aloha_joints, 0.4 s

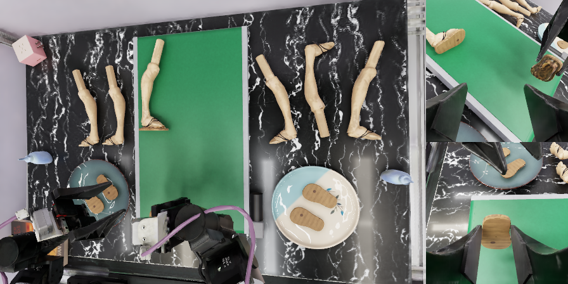R joints 35 100 57 12 -53 -22, 277 47 147, -4 95 -30, 100 3 -4, 38. L joints -1 79 21 49 53 -9, 314 166 150, 59 -80 -10, -76 -59 27, 75. Camera 453 -198 705, -1 20 -98, -1 -98 -20
[-0.012, 1.372, 0.367, 0.848, 0.927, -0.150, 0.86, 0.608, 1.737, 0.997, 0.207, -0.932, -0.391, 0.43]

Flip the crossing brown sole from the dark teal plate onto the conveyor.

[0.111, 1.222, 0.277, 0.702, 0.663, -0.104, 0.87, 0.762, 1.735, 1.222, -0.289, -0.581, -0.756, 0.00]
